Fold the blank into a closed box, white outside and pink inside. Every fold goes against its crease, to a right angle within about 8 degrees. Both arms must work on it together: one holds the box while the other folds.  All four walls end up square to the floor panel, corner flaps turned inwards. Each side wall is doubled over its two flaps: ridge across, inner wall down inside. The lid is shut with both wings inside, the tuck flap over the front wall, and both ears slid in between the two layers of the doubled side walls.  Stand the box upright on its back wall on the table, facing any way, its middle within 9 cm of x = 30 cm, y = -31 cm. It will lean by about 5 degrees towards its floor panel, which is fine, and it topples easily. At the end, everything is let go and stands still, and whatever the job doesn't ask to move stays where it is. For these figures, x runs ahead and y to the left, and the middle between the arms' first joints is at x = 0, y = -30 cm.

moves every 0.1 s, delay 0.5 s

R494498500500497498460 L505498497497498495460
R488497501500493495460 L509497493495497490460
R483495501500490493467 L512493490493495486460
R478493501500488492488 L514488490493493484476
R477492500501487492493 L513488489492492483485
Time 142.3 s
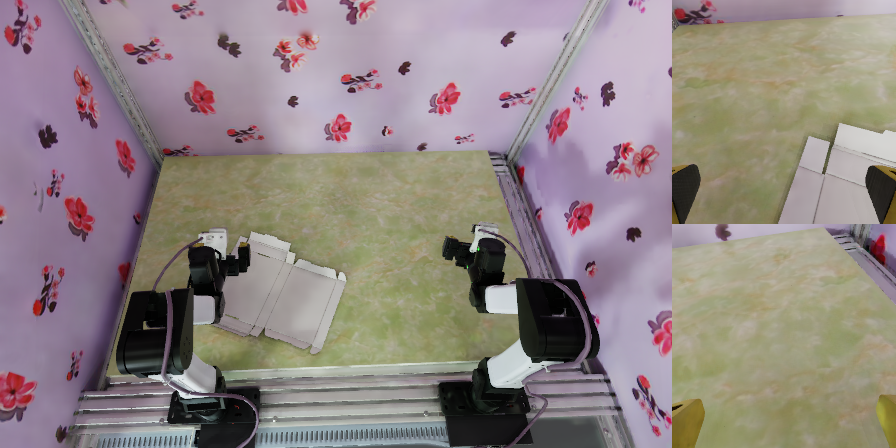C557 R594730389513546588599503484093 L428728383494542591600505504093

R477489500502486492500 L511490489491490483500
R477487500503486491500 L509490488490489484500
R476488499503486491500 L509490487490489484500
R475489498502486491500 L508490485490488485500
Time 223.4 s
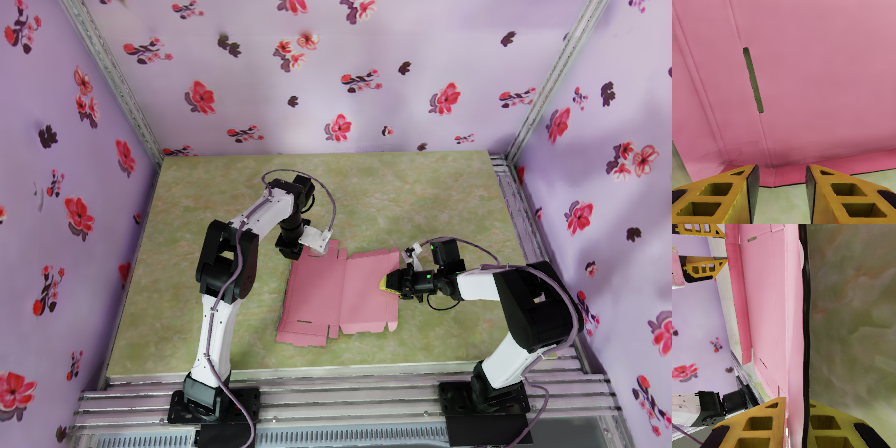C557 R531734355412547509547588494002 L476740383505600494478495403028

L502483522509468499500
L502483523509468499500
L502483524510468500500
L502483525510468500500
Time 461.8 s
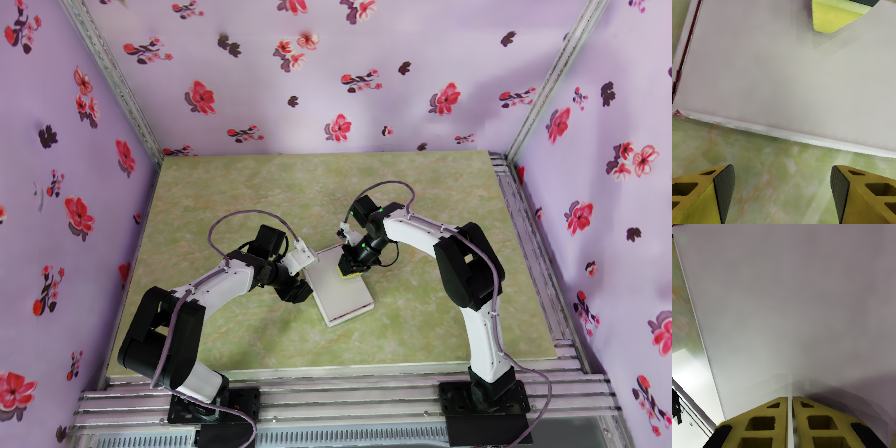C557 R510739366450583476577556531000 L483731356552583521560482422054

R510484496 L494500478480486489500
R510484496 L494502478480486488500
R508485496 L494504478480486488500
R502486499 L494505478481486488500
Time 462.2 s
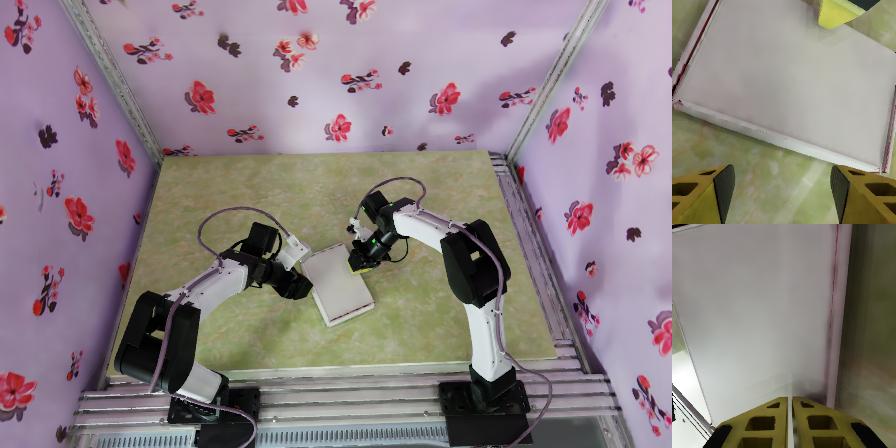C557 R513739367450583477577555533000 L483728356559578520566468432054

R496486501502499505500 L494504479481486488500
R493490502502499505500 L495503480482485487500
R493493502501499504500 L496504482482484487500
R494496502500500504500 L498506482481484486500
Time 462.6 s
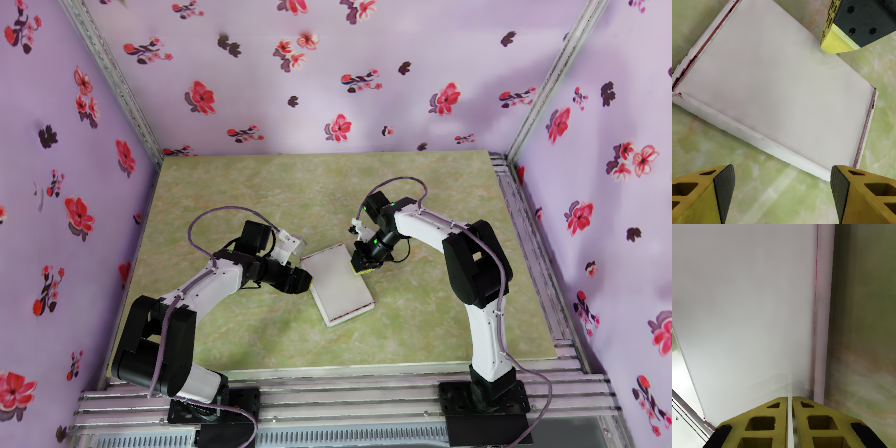C557 R517739366454586476579551532000 L483725356566572520569452447054

R494496502500500504500 L498507484481484486500
R494497502500500503500 L498507486481483486500
R495497502 L498507487482483485500
R496498503 L499505488482482485500
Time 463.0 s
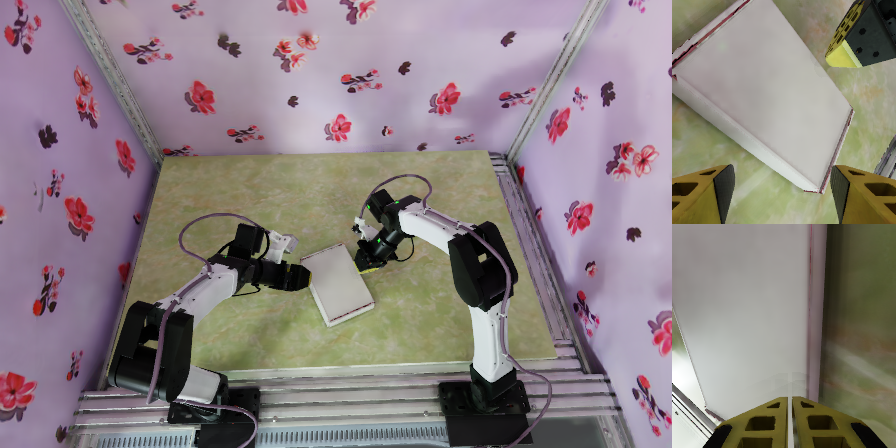C557 R518736366454586478579551534000 L484723355572566522569437464054

R497499503 L499506489482482485500
R497499503 L499505490483482485500
R498499503 L500505490484483485500
R498499503 L500505491484483486500
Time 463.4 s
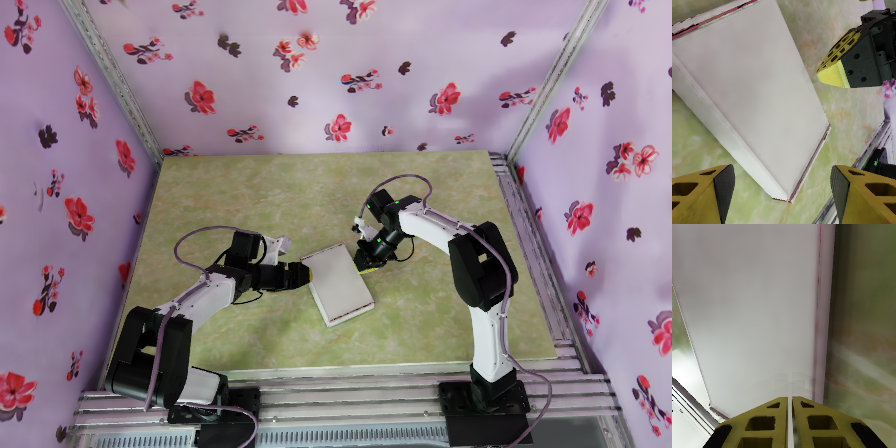C557 R517735366452585477578553533000 L485723355577558526563423485054

R498500503 L499505491488488490500
R499500502 L498506490492493495500
L495508490495496499500
L494512488496498501500
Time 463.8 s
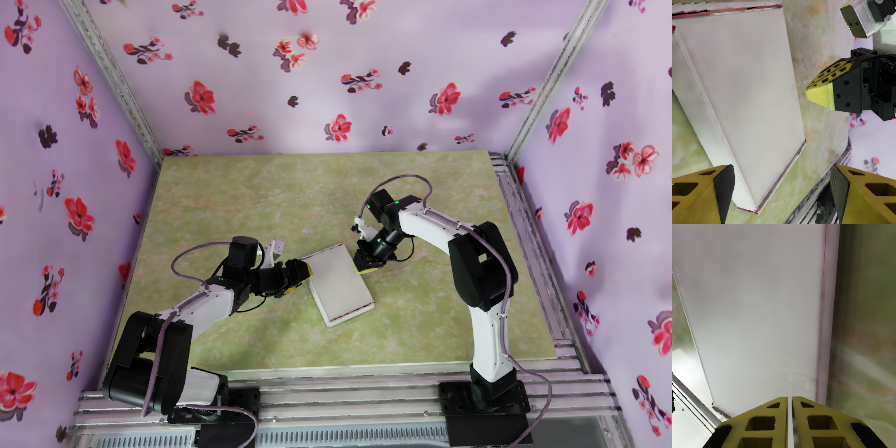C557 R517735366452584476577554533000 L486722355580550534550414508054

L494514486496499502500
L494515486497499503500
L495514488497499503500
L496510493498500503500
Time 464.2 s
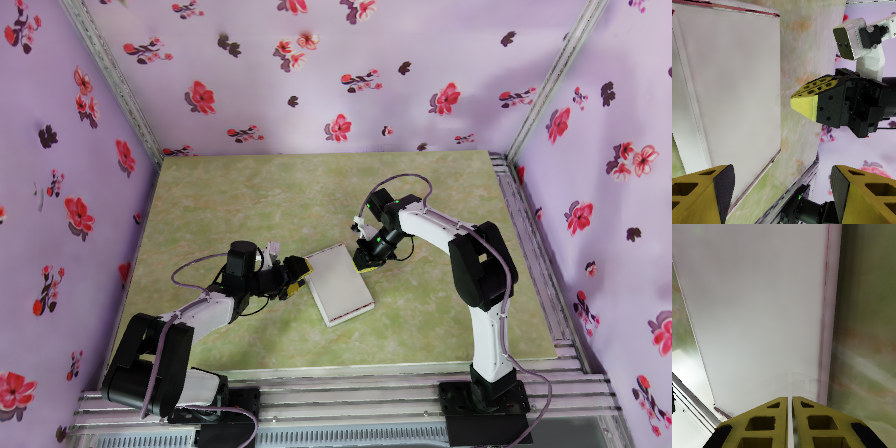C557 R516735366451584477577554533000 L487720356582544538540410518054

L497507497
L498505498
L498505498
L498504498
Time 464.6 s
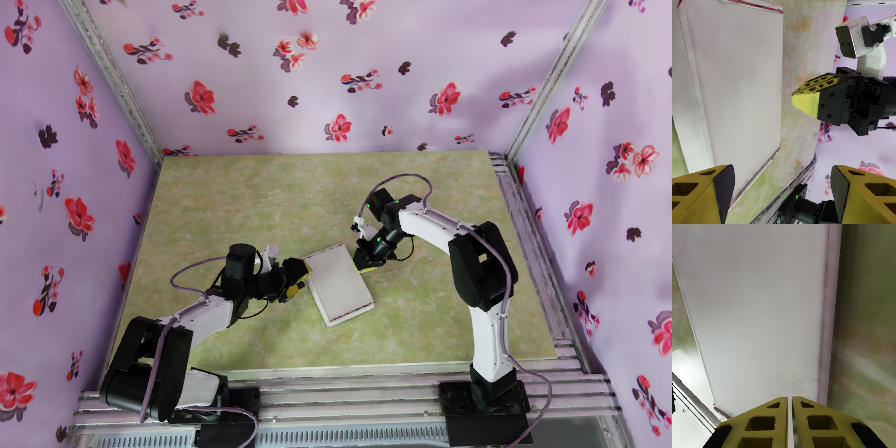C557 R516735366451584477577554533000 L486722354581544537539410521054

L499503498
L499502499
hold
hold
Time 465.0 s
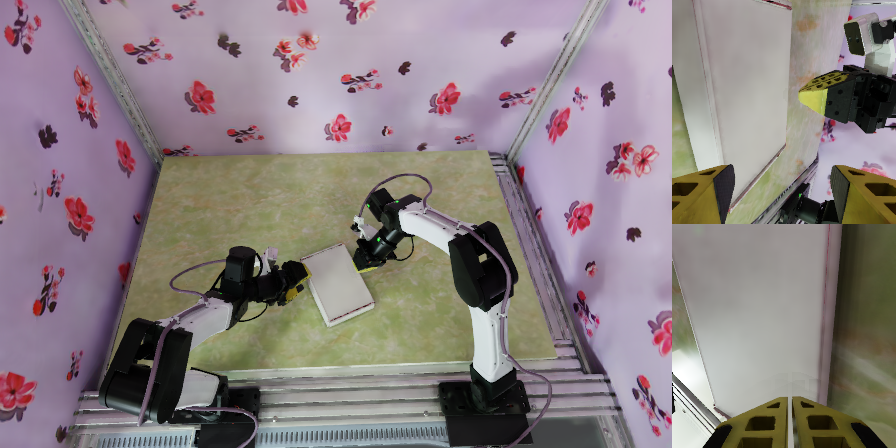C557 R516735366451584477577554533000 L486723353581546537540411521054

hold
hold
R501504500 L502507501498499504500
R502508501499500501500 L503514501496500508500
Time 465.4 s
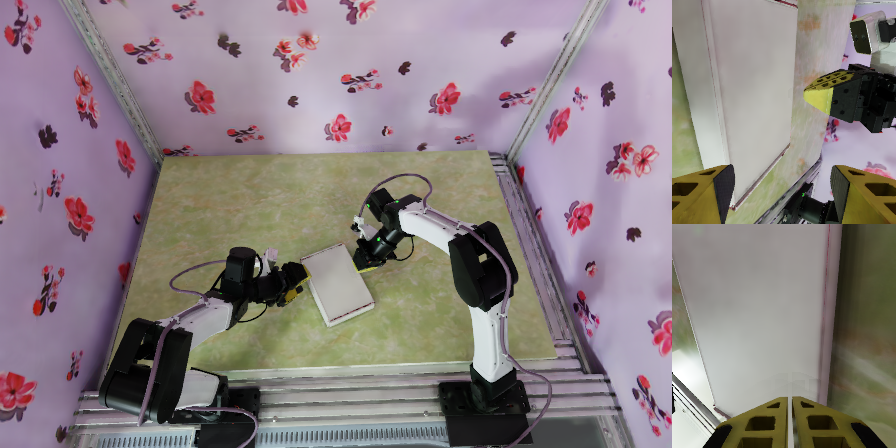C557 R516735366451584477577554533000 L486723353580547537542412521054

R502511501 L505519502494500512500
R503514501498499502500 L505522505493500515500
R504515499 L507520509494499516500
R505514498497499501500 L506520510494499516500
R504514496496499500500 L504515508496499512500
